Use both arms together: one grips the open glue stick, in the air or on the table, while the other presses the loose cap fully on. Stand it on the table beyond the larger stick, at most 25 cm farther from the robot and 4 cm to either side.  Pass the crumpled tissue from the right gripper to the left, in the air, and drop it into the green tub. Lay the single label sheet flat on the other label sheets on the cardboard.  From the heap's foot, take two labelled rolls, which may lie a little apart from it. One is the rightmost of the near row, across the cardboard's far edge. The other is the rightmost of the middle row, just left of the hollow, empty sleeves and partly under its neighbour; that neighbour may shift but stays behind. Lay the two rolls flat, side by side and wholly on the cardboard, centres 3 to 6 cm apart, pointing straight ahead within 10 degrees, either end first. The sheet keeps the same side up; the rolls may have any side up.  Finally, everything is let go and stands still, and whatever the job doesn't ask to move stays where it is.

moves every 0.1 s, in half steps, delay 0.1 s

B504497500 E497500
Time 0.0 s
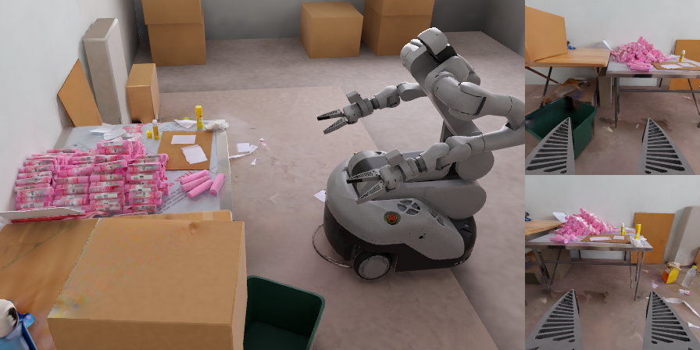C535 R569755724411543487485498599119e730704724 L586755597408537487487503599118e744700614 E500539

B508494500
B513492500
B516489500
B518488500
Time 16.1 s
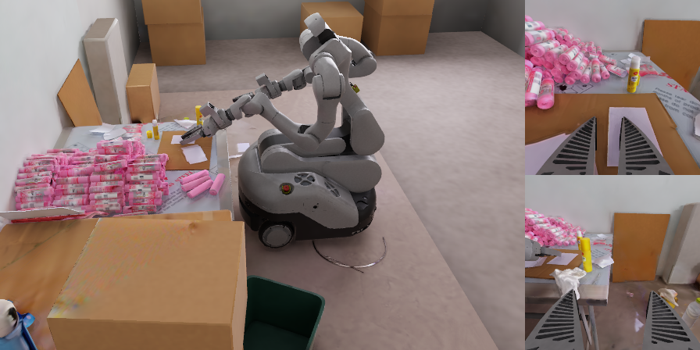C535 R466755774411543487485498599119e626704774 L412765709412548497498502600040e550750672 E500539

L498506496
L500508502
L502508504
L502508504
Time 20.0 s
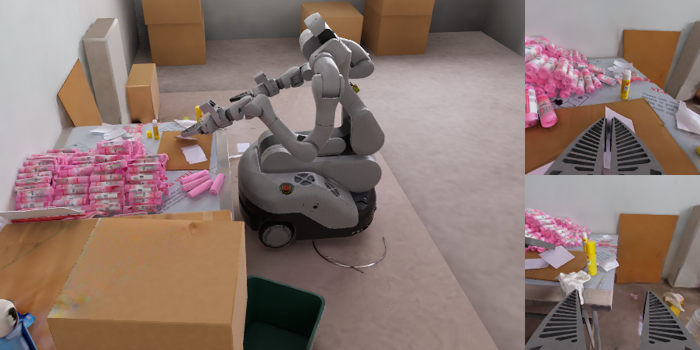C535 R462752770412544481478498598105e623710777 L415755703414546519522500598008e546747648 E500539

R467462468500486502488 L513500477496522502492e507464400
R462458462498480500487 L511496471498528504492
R462458464498482502494e431578543 L509498473498524502492
R458456463500484504489e416578545 L511502475498524502492
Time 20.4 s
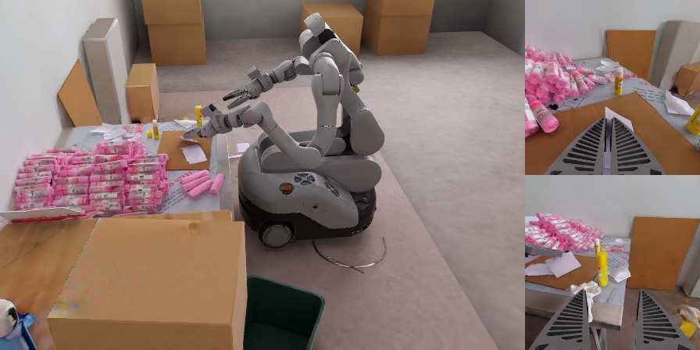C535 R456746764415544471467499594087e613724783 L418755699418546534539501592008e548740628 E500539

R456456459502482502488 L515500474500530502492
R462460466500484502495 L511502473500522502492e515436423
R456466465500488504495 L513506471498526500492e512430429
R446474460500492502494e375560522 L518504468498534500492
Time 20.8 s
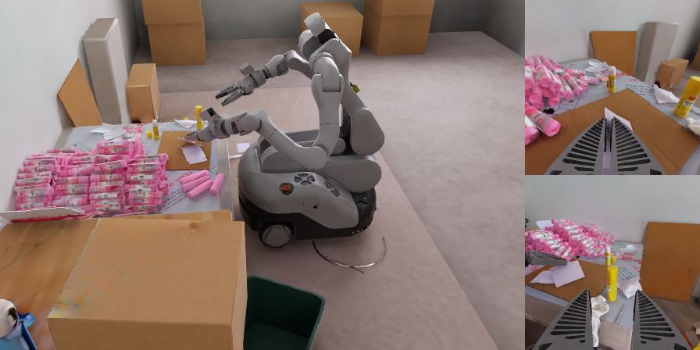C535 R449739757418544462457499590074e594739790 L421754695426545550556501583008e551729612 E500539

R436482459502498500494 L515498455498536504492
R432488462504502500500 L513498453498538504492
R432492462502504500500 L513500455498538504492
R431492466500506498500 L513498455498538504492
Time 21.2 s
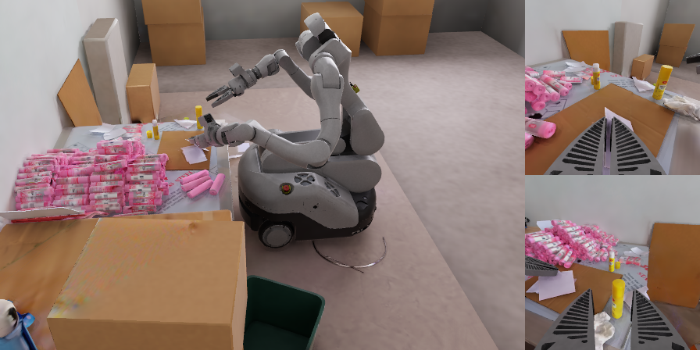C535 R438738748420545461456498590066e571748790 L426754689442544568576500565008e551715602 E500539

R431492470502506498500e392514490 L505502458498534504492
R432492464502506498500 L491506459496528504492
R431496470504506498494 L476516467494520501492
R431496472502506498494 L463524472492514499492
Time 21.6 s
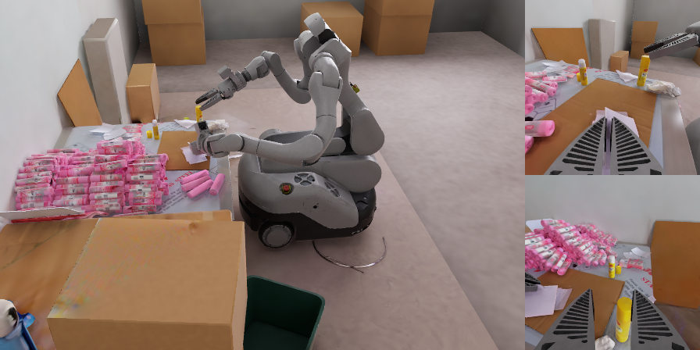C535 R425739741419547465460499592065e551751788 L428757681459545579589501545008e543708600 E500539

R431496468502506500495 L462524482492508499492
R431494466502506500500 L463520486492504501492
R431494466500506498500e424488473 L479516494494502499492
R434496464500506498500e426484476 L486512496
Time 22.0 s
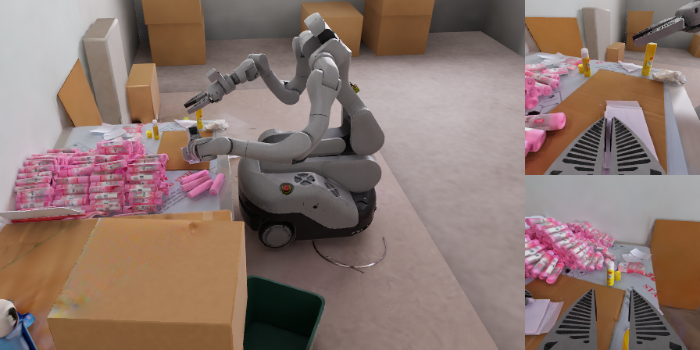C535 R413740734419550469463498593058e536750784 L422763677464550579591502541008e533707603 E500539

R433502470502506496500 L494508497498502500526e488482497
R437512473501504494500 L500506500498502500526e493480493
R442524477503504492494e443480486 L495482489500496504521
R450528482503504490494e448480494 L499476492504492504500
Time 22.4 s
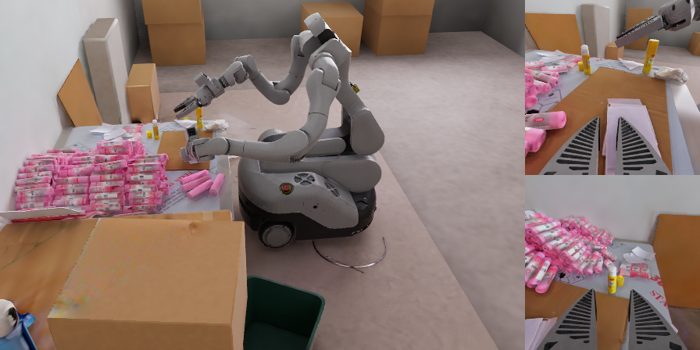C535 R401744728420554472466498594056e525747779 L421763677464551578591502540030e532705602 E500539

R461518490503504494500 L505488494504494502500
R469512492500502496500 L509488495506494503500
R473514493500502496500 L505474492510492503500
R475512493500502496500 L507478493508492503500
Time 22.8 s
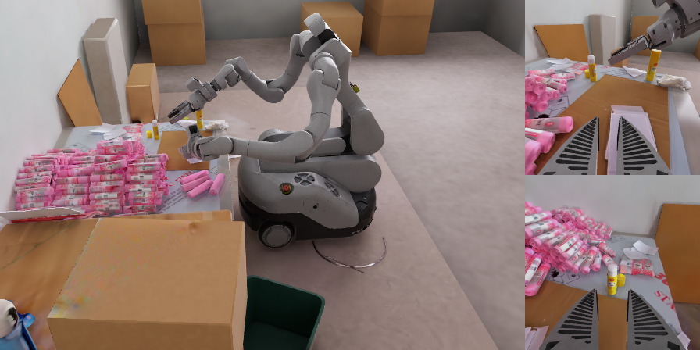C535 R394749725423559475468498595051e518744778 L420758676459546578589503545032e536705600 E500539

R479508492e475488507 L507486495506492503500
R483506492500502498500e478488514 L506490497504494502500
R488502501 L506498499
R490498501 L504496498502498500500
